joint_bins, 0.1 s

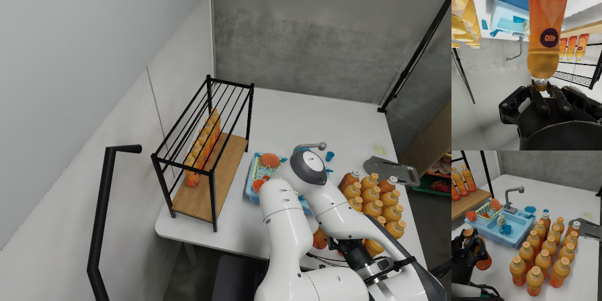R joints 18 85 -67 -167 139 12 -150, 301 -148 316, 90 43 0, -43 90 3, 32. Camera -149 173 1152, 65 9 -76, 13 -99 0

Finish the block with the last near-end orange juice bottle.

123 129 128 130 128 128 129 1
